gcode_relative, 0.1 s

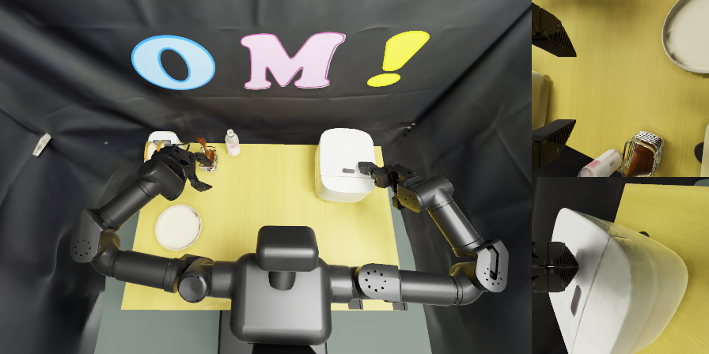R 467 -351 212, 63 32 -71, -46 89 -1, 0. L 389 266 255, 4 -45 -89, 100 10 0, 90. Camera -25 44 1283, 38 0 -93, 2 -100 0

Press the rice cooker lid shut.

T1 G91 G1 X-1.9 Y-0.6 Z6.1 A0.0 B0.3 C0.0 S40.0
T2 G91 G1 X0.0 Y0.0 Z0.0 A0.0 B0.0 C0.0 S89.3
